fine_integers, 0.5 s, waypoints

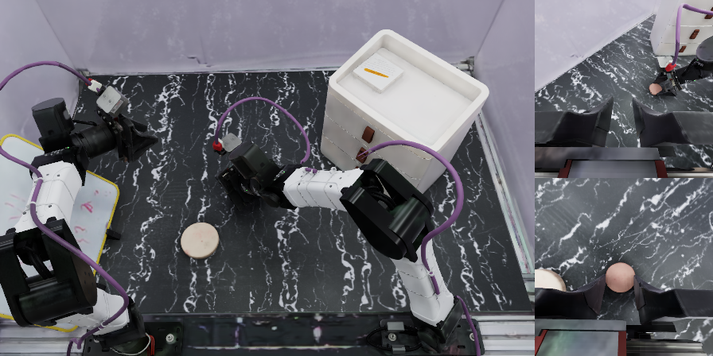R 348 91 19, 52 49 -70, 69 -72 0, 55. L 389 279 201, 64 -71 -27, -74 -67 2, 40. Camera -180 0 950, 51 2 -86, 0 -100 -3
34834,9111,1857,-24668,-9879,-10434,5526,38868,27879,20108,19938,-8635,14919,3965

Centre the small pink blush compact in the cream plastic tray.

34488,8778,7311,-24702,-9868,-10394,5512,38849,27854,20118,19919,-8650,14921,3974
